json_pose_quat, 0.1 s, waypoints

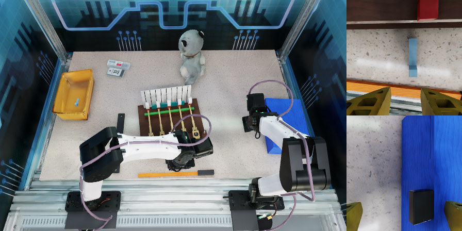R 302 -369 65, 40 -45 -80, -5 -88 47, 80. L 131 -14 54, 15 5 -99, 13 -99 -3, 27. Camera -173 7 956, 50 0 -87, -1 -100 0
{"right": {"position": [0.302, -0.369, 0.065], "rotation": [0.241, 0.949, 0.027, 0.204], "gripper": 0.080}, "left": {"position": [0.131, -0.014, 0.054], "rotation": [0.022, -0.995, -0.062, -0.075], "gripper": 0.027}}

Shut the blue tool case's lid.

{"right": {"position": [0.299, -0.371, 0.059], "rotation": [0.238, 0.952, 0.022, 0.193]}, "left": {"position": [0.137, -0.017, 0.062], "rotation": [0.019, -0.992, -0.071, -0.098], "gripper": 0.028}}
